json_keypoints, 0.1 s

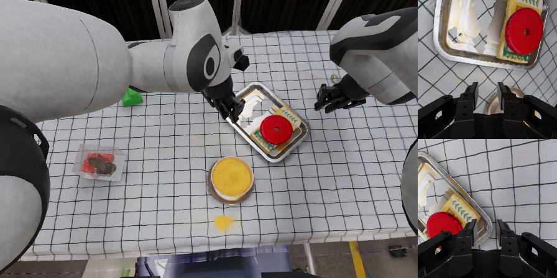R 524 -338 104, 5 26 -96, -12 -96 -27, 28. L 498 -61 116, -24 -29 -93, -59 -72 37, 28. Camera 158 4 779, 38 -1 -93, -3 -100 0
{"right": {"points": [518.6, -369.9, 219.3, 526.9, -315.4, 110.0, 521.1, -361.6, 97.2]}, "left": {"points": [526.2, -26.5, 227.2, 483.8, -77.9, 124.6, 511.8, -43.8, 106.9]}}

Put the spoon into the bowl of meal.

{"right": {"points": [549.4, -406.2, 209.2, 551.0, -362.3, 95.0, 549.0, -409.6, 86.9]}, "left": {"points": [513.4, 18.3, 236.9, 465.4, -25.7, 133.4, 497.8, 4.8, 116.3]}}
